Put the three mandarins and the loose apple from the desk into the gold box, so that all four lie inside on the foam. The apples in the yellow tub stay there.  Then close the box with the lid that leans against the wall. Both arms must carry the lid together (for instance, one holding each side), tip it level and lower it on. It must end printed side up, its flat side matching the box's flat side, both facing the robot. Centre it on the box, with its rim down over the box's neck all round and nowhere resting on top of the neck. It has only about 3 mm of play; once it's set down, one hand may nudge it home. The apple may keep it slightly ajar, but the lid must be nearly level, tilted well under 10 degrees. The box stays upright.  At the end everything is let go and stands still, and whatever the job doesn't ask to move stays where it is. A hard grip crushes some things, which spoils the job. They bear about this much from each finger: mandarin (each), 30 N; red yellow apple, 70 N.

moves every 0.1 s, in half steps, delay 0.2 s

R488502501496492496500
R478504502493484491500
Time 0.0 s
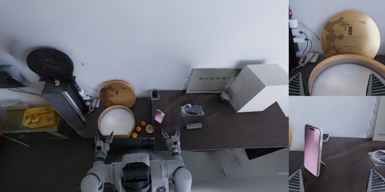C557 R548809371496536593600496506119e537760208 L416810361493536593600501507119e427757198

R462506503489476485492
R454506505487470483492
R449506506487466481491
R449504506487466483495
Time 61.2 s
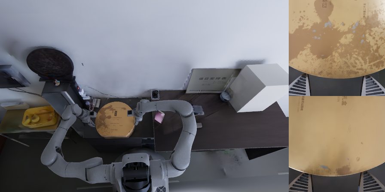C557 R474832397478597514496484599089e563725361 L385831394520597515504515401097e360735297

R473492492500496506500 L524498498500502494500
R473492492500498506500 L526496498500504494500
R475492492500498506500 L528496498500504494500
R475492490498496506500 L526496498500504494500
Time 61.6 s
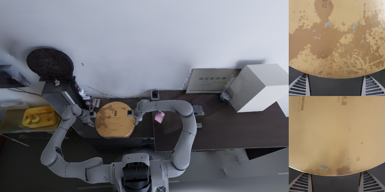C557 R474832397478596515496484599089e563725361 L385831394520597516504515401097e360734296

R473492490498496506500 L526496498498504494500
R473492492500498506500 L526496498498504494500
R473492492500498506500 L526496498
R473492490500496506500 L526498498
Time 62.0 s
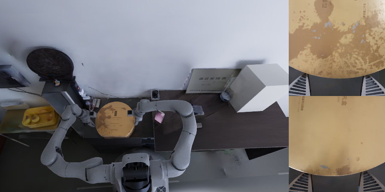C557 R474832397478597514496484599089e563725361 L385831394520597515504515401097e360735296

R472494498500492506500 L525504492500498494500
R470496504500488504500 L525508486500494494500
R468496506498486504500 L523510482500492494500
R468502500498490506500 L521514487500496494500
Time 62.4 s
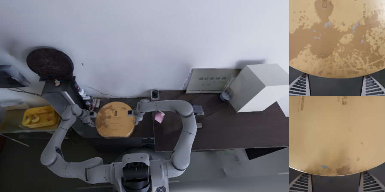C557 R474833398479597515494484598089e563725361 L385832393521597516506515401097e360734296

R469508492497494508500 L523516494
R471508490500496506500 L524514496498502494500
R470506496500496506500 L524512504498504494500
R470504500498496506500 L523510508500504494506
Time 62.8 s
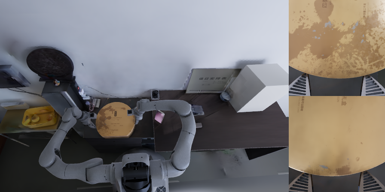C557 R474835400479597514490484598089e562725361 L385835392520596517510515402097e359733294

R472502504498496506500 L525502512498504494500
R471500506497496508500 L525500516498504496500
R472504504493496508500 L527504512494504496500
R472510498488496505500 L526510506490504493500
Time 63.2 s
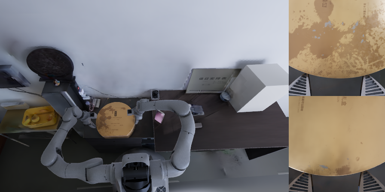C557 R473837402479597513490485598089e560726362 L385837394520597516510514402096e360736297

R472512496488496505500 L526510506488502493500
R470512500492496505500 L525504510490504493500
R474512502492498505500 L527494514494504494506
R474512500492498505500 L527494512494504494500
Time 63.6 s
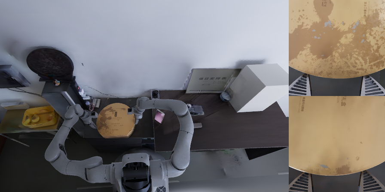C557 R473840402479598505490492599089e558728362 L384842393520598508510507401095e361738303

R474506498494496506500 L530496506494502494500
R474506500498496506500 L527494510498502494500
R474510496498496506500 L528502504499504492500
R473512490496496506500 L528510500497504492500
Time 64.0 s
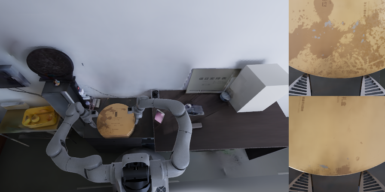C557 R473843403479598501490497599089e556730363 L384843395520598505510503401094e363736309

R475506490496496506500e496518500 L530508498496504494506e505490514
R475504492498496506500e498516500 L530502500498502494500e503486510
R472502496500498506500 L527492508502502494506
R472502496502498506500 L528498506502502494500
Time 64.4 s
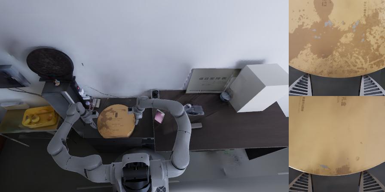C557 R473846403479598499490499599089e555733363 L384847394520598502509500400090e364736311

R473502492500498506500 L528502500500502494500
R473500490500496506500 L528506498500504494500
R473496490499496508500 L528504498501504492500
R473494492499496508500 L528500498499504492500e502492506
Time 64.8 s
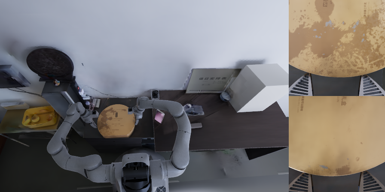C557 R473848403479598500490498599089e555734363 L384847395520598503510501400088e364735312

R473494492498496506500 L528498498498502494500e502492506
R472492496500498506500 L528486506500502494500
R472492494500498506500 L530490502500502494500
R473492492500498506500 L530492500500504494500
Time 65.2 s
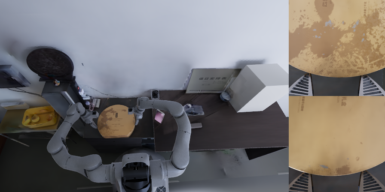C557 R473848403479598499490498599089e555735363 L384848395521598503510501400088e364734312

R473492490500496506500 L528494498500504494500
R473492490500496506500 L528494498500504494500
R473490492498498506500 L528494500500504494500
R473490492498498506500 L530494500500504494500
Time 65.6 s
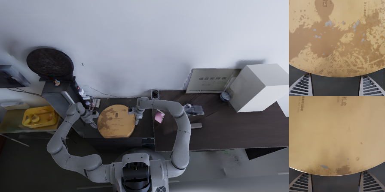C557 R473848403479598500490498599089e555735363 L384848395521598503510501400088e364734312

R473490492500498506500 L530494500500504494500
R473492492500498506500 L530494500500504494500
R473490492500496506500 L528496500500502494500
R473490492499496508500 L528496500500502494500
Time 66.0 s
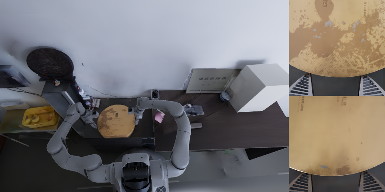C557 R473848403479598500490498599089e555735363 L384848395521598503510501400088e364734312

R484496493499498508500 L518500497500502494500
R494502494500500506500 L504506496498500494500
R506502494 L492506495498500494500
R518500495 L482504495
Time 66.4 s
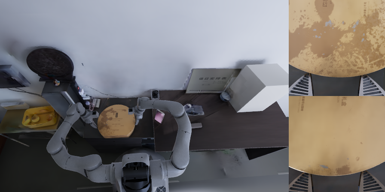C557 R474848403478598500490498599089e556735362 L384848395521598504510501400088e364734312

R530482502 L473484492
R534462506 L471466490
R531432508 L470432494
R527410508 L472412496e491438485
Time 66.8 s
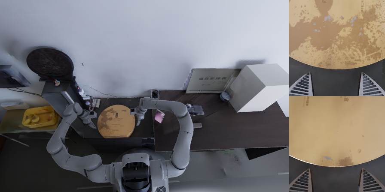C557 R477847402476597499490499599089e561733361 L380847394523597503509501400087e364733312

R523396510e533454490 L476396500
R520394507e529456490 L478370520508500501500
R516440505 L490398531510500499500
R506476506 L500436534510500499500
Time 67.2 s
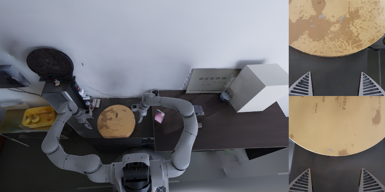C557 R482830402476597499489499599089e567725360 L375835389523597499509496401087e363724310

R500494502 L501480512
R500496502 L504496500
R500496502 L504500498
R500496502 L504500498
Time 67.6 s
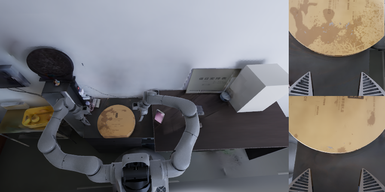C557 R484825403476597499490498599089e568722359 L374825394523597503509501400087e363716309

L504500498
hold
hold
hold
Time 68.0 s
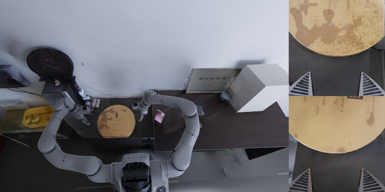C557 R484825403476597500490498599089e568722359 L374825393523597503509501400087e363716309

hold
hold
hold
hold
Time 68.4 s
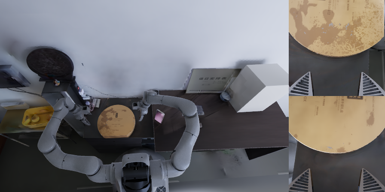C557 R484824403476597500490498599089e568722359 L374825393524597503509501400087e363716309

hold
hold
hold
hold
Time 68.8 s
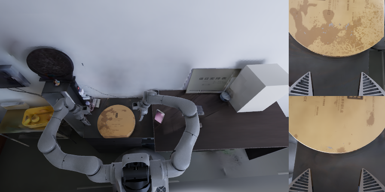C557 R484824403476597500490498599089e568722359 L374825393524597503509501400087e363716309

hold
hold
hold
hold
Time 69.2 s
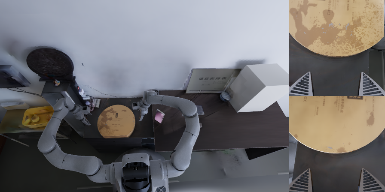C557 R484824403476597500490498599089e568722359 L374825393524597503509501400087e363716309

done
